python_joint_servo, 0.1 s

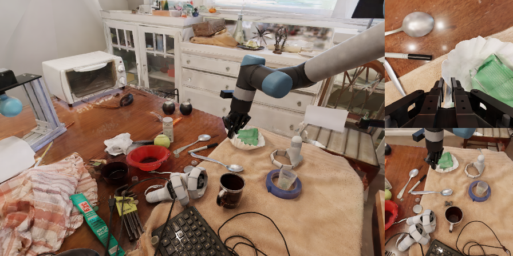R joints -212 -58 97 -128 -80 -4, 625 -185 66, 7 15 -99, -46 -87 -17, 11. Camera 377 503 552, 45 -71 -54, -84 -55 2
arm.servo_j([-3.701, -1.004, 1.686, -2.234, -1.404, -0.072])
arm.gripper.move(0.011)

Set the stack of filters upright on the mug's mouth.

arm.gripper.move(0.000)
